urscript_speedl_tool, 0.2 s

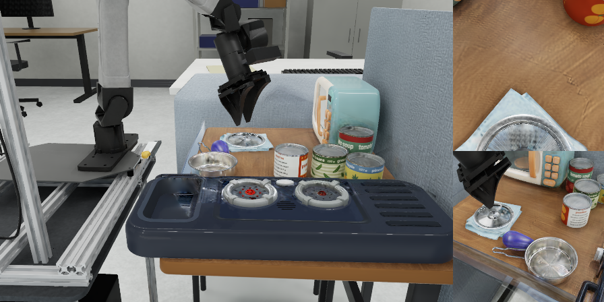R 36 268 872, 35 88 -33, -68 0 -73, 34. Camera 329, 0 37 93, 100 0 0

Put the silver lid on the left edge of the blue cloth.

speedl(in_tool([0.001, -0.003, 0.029, -0.01, 0.00, 0.02]), a=5)
rq_move(138)
